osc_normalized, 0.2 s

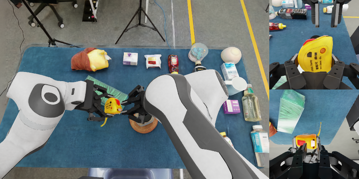R 400 34 294, -5 71 -71, -100 -7 0, 25. L 416 99 236, 5 -71 -70, -100 -7 0, 64. Camera 258 -5 857, 36 2 -93, 7 -100 1

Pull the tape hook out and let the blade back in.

[0.001, -0.003, 0.001, 0.000, 0.000, 0.000, 0.40, 0.000, 0.000, 0.000, 0.000, 0.000, 0.000, 0.43]
